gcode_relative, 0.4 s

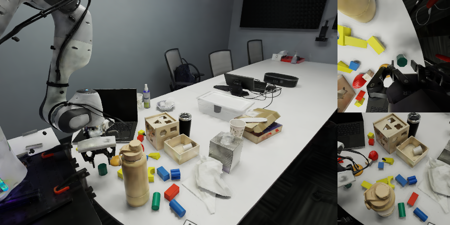R 311 39 55, -1 1 -100, -92 38 1, 61. Camera 124 -655 630, 57 69 -44, 76 -64 -1

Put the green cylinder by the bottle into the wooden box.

G91 G1 X-1.8 Y-0.4 Z-1.1 A0.0 B0.0 C0.2 S61.9
